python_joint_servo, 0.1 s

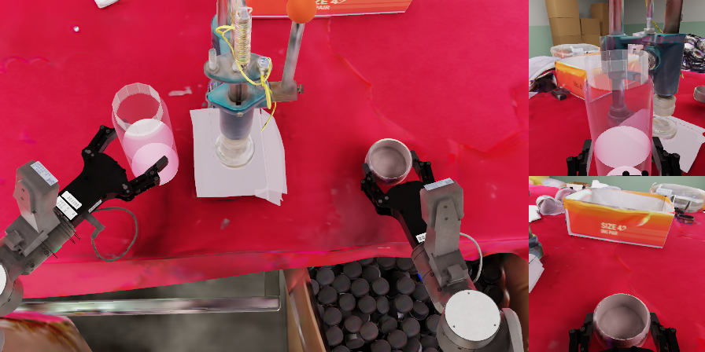R joints 6 12 -22 -74 4 -2 15, 537 -52 39, 80 54 -28, 57 -82 5, 65. L joints 22 15 -13 -87 -18 -21 -39, 427 288 90, 90 -43 -2, -43 -90 0, 70. Camera 134 71 943, 34 5 -94, 31 -95 6
right.servo_j([0.099, 0.215, -0.379, -1.290, 0.061, -0.027, 0.256])
right.gripper.move(0.065)
left.servo_j([0.385, 0.261, -0.228, -1.512, -0.320, -0.360, -0.682])
left.gripper.move(0.070)

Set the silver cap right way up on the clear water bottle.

right.servo_j([0.096, 0.248, -0.396, -1.328, 0.023, -0.042, 0.264])
right.gripper.move(0.024)
left.servo_j([0.408, 0.262, -0.239, -1.551, -0.328, -0.360, -0.686])
left.gripper.move(0.028)
